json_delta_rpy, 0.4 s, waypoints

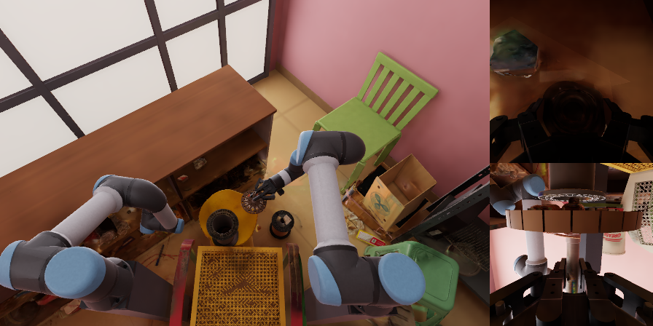R 445 -60 326, -57 82 0, -82 -57 1, 15. L 575 575 23, 51 40 -76, 62 -79 0, 65. Camera -123 -17 1588, 51 1 -86, 2 -100 0

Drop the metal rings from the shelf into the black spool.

{"right": {"position": {"x": 0.0, "y": 0.0, "z": -0.1}, "grip": 0.00}, "left": {"position": {"x": -13.4, "y": 0.7, "z": 17.8}, "grip": 0.30}}
